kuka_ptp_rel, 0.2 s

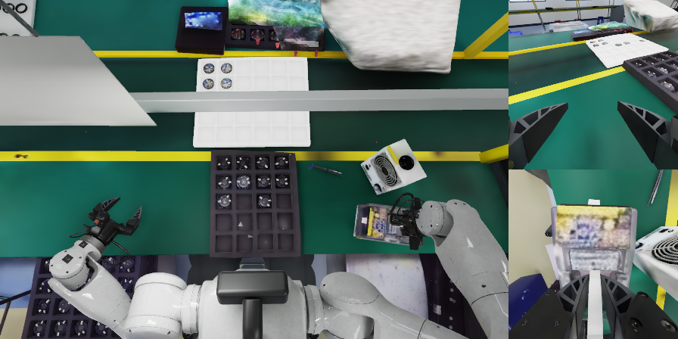R joints -67 46 37 -124 26 6 54, 186 -483 198, -1 -9 -100, 99 -16 0, 14. L joints 122 -79 -153 -120 3 28 -82, 255 424 145, 75 -28 -59, -36 -93 -2, 90. Camera 154 -1 1113, 23 0 -97, 0 -100 0

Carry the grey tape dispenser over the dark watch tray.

R: PTP_REL {A1 0.03, A2 0.08, A3 1.45, A4 -1.87, A5 0.88, A6 2.09, A7 0.20}
R: GRIP(0.0)
